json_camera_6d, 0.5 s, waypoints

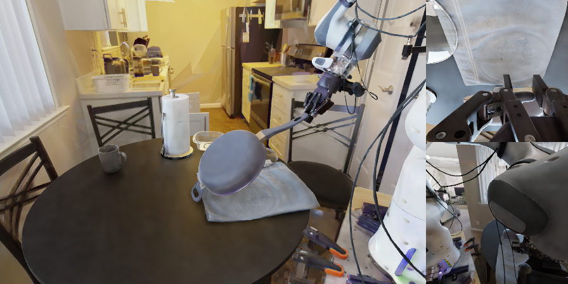R 338 -85 902, -45 85 29, 16 39 -90, 29. Camera 568, -2 -92 -39
{"arm": {"position": [0.338, -0.085, 0.902], "rotation": [0.878, 0.361, 0.315, 0.163, 0.393, -0.905], "gripper": 0.029}}

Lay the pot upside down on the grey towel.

{"arm": {"position": [0.432, 0.075, 0.980], "rotation": [0.918, 0.288, 0.273, 0.151, 0.385, -0.911], "gripper": 0.000}}
